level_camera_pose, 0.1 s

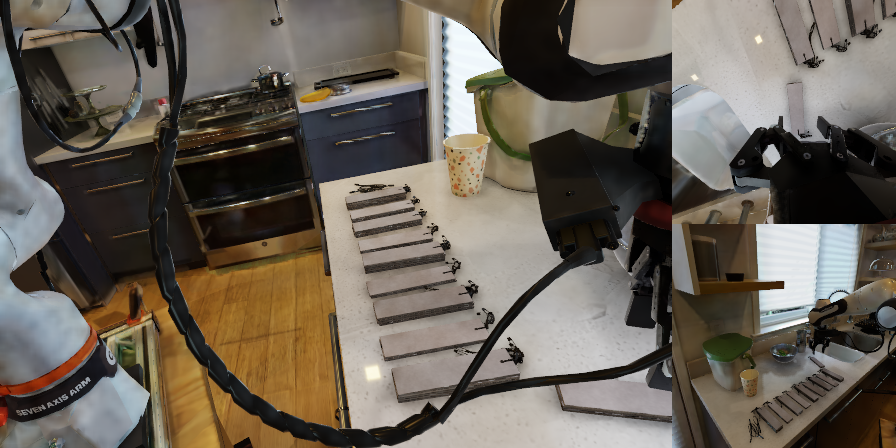R 226 289 216, 1 100 -2, 37 1 93, 64. Camera 369, -8 49 87, 99 17 0
R557572304501600498537501593064

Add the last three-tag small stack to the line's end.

R558574304500600500537500593063
